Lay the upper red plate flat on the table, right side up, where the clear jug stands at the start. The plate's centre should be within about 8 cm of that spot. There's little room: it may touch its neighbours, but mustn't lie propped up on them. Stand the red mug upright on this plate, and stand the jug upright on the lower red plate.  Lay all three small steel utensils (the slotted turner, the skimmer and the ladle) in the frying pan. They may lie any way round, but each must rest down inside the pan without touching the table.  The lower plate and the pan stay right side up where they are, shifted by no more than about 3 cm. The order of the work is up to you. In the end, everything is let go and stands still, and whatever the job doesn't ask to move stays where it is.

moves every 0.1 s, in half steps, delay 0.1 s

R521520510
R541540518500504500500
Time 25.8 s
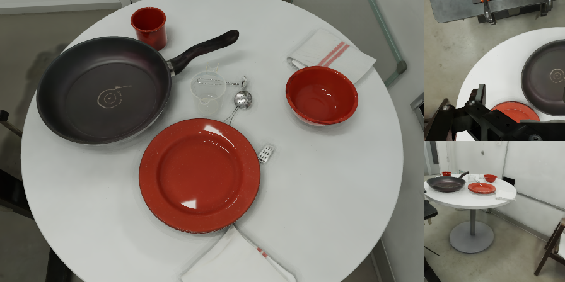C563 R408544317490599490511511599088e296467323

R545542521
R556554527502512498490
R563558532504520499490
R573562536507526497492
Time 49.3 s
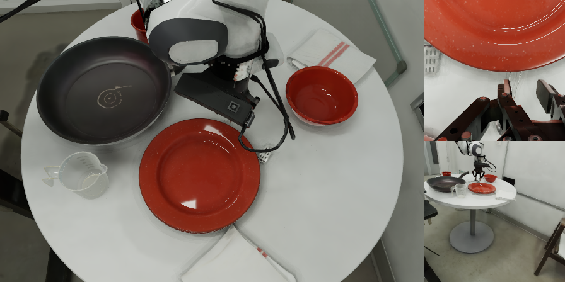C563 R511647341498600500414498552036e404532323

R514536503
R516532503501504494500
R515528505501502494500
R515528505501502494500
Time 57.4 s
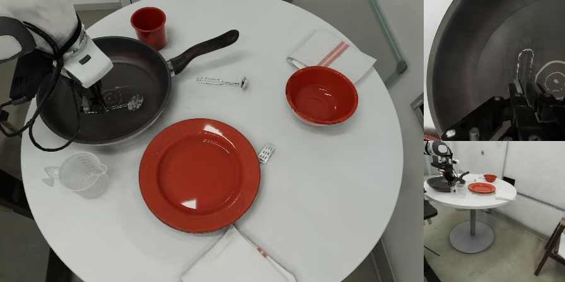C563 R439648346500600500490500600012e382487330

R477514502
R479512504
R481510503
R483506503
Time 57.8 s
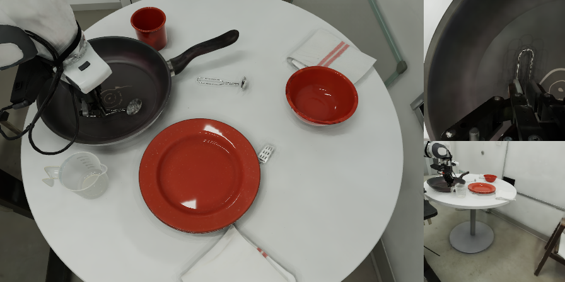C563 R438652346500600499491501600012e384489332

R485506503
R489506504
R489502504502502500518
R491498504502502500518
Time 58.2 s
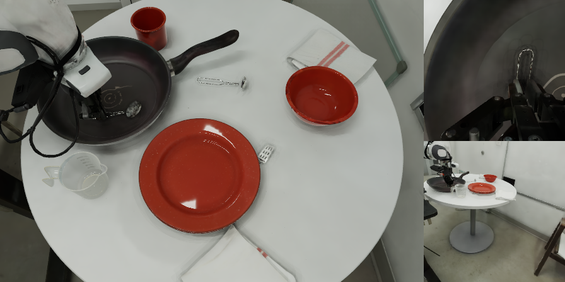C563 R437654346500600499491501600012e385491332

R489494504502502500518
R487494504502502502509
R487492504
R487492504
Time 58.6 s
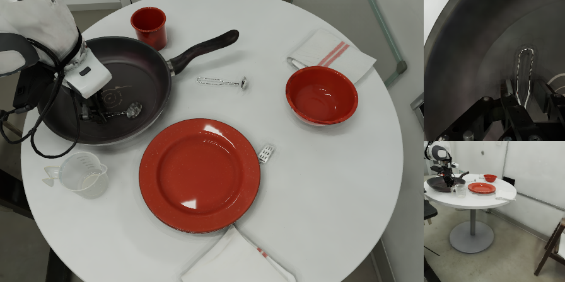C563 R438654346501600500492500600030e386492332

R487492504
R487492504
R487492504
R487492502
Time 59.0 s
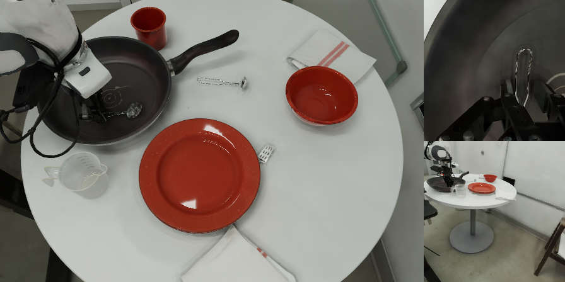C563 R437654346501600500493500600030e386492332

R490492500
R492492499
R494492497
R499492496
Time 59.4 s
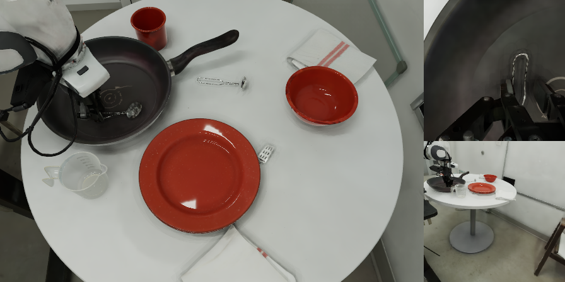C563 R436654347500600500493500600030e385491332

R501494496
R503496496
hold
hold
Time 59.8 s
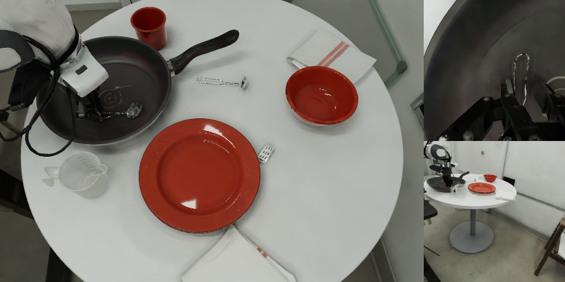C563 R436653346500600500493500600030e385490332

hold
hold
R504470501
R508438501500502500500
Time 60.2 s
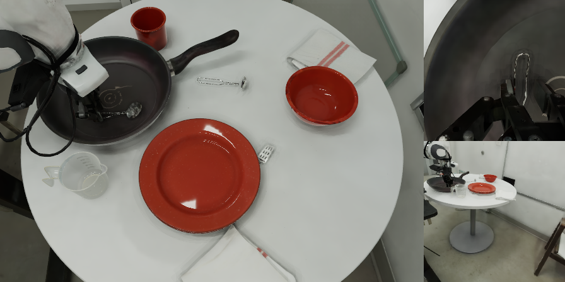C563 R436653346499600500492500600030e384489331

R527398507501506496505
R543368510499512494505
R558380515499512494509
R567402521499514494505
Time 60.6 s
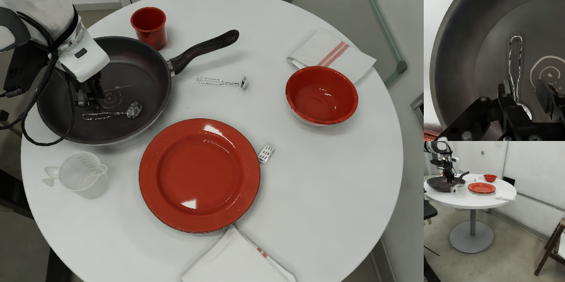C563 R441641347501600500494500600035e378484330

R577430525501514496500
R561464522500514498500
R571486524500514498500
R583500526501514496500
